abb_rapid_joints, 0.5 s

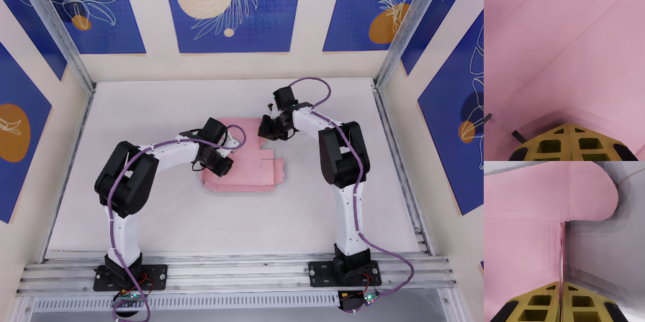R joints 17 129 95 -31 -21 29, 482 -92 21, 27 47 -84, -3 -87 -49, 1. L joints -33 114 73 -27 13 8, 349 39 15, 18 -36 -92, -68 -72 15, 0. Camera -179 -11 955, 51 -1 -86, -2 -100 0
T_ROB_R: MoveAbsJ [17.3,129.0,94.7,-30.7,-21.2,28.6], vmax, fine, tool0;
T_ROB_R: g_MoveTo 0.8;
T_ROB_L: MoveAbsJ [-32.6,113.8,72.7,-27.5,12.5,7.6], vmax, fine, tool0;
T_ROB_L: g_MoveTo 0.0;

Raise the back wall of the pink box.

T_ROB_R: MoveAbsJ [21.9,131.7,109.8,-50.0,-8.2,28.4], vmax, fine, tool0;
T_ROB_R: g_MoveTo 0.0;
T_ROB_L: MoveAbsJ [-32.6,114.5,71.9,-27.6,12.3,7.7], vmax, fine, tool0;
